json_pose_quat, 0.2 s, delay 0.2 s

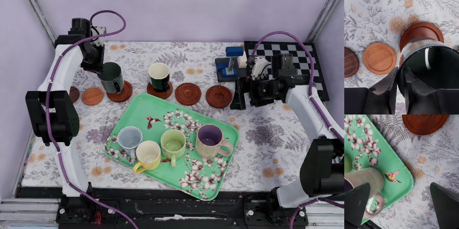R 337 -212 156, 43 50 -75, 41 -85 -33, 89. L 492 308 146, 51 -6 -86, -15 -99 -1, 7. Camera -176 4 948, 51 3 -86, 1 -100 -2
{"right": {"position": [0.337, -0.212, 0.156], "rotation": [0.226, -0.922, -0.154, -0.273], "gripper": 0.089}, "left": {"position": [0.492, 0.308, 0.146], "rotation": [0.013, 0.961, -0.075, 0.264], "gripper": 0.007}}

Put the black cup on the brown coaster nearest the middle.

{"right": {"position": [0.338, -0.212, 0.156]}, "left": {"position": [0.503, 0.301, 0.107], "rotation": [0.026, 0.964, -0.082, 0.252], "gripper": 0.000}}
